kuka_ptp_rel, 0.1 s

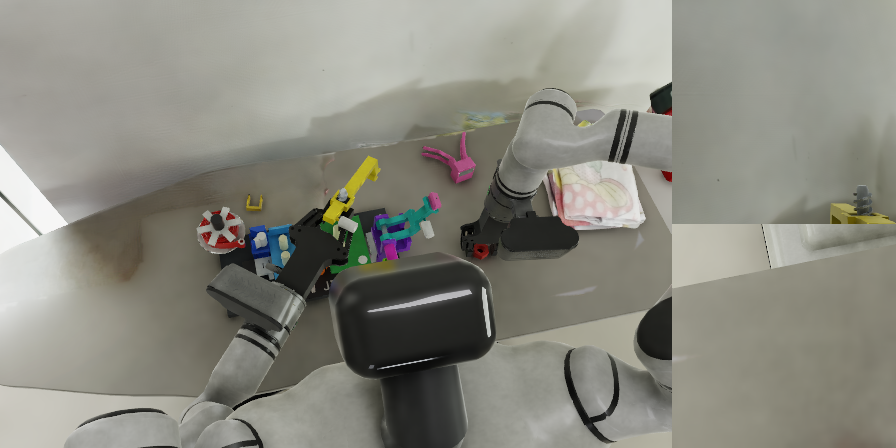R joints 51 67 -138 -98 -99 -76 64, 299 -234 17, 0 0 -100, 15 99 0, 35. L joints 2 -94 155 114 102 -29 -120, 326 4 171, 77 -64 0, -64 -77 0, 22. Camera -61 85 870, 47 -9 -88, -20 -98 0

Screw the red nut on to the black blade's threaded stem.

R: PTP_REL {A1 -0.08, A2 0.13, A3 -0.09, A4 -0.12, A5 -0.20, A6 0.07, A7 0.63}
R: GRIP(0.0)
L: GRIP(0.0)
